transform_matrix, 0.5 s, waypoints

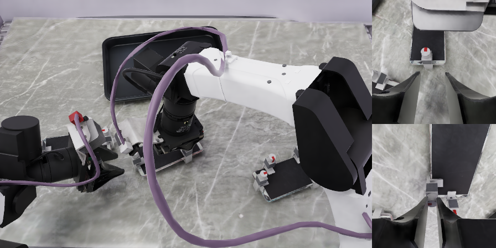R 271 4 72, -5 14 -99, 88 47 2, 14. L 223 146 81, 43 -83 -35, -89 -46 -1, 36. Camera -116 2 711, 57 0 -82, 0 -100 0
right matrix: -0.472 0.880 -0.054 0.271 0.868 0.474 0.145 0.004 0.153 0.021 -0.988 0.072; gripper: 0.014
left matrix: 0.155 -0.888 0.433 0.223 -0.310 -0.459 -0.832 0.146 0.938 -0.006 -0.346 0.081; gripper: 0.036

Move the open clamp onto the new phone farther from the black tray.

right matrix: -0.483 0.871 -0.088 0.269 0.859 0.491 0.146 0.002 0.170 -0.005 -0.985 0.073; gripper: 0.040
left matrix: 0.153 -0.888 0.433 0.223 -0.310 -0.459 -0.832 0.146 0.938 -0.007 -0.346 0.081
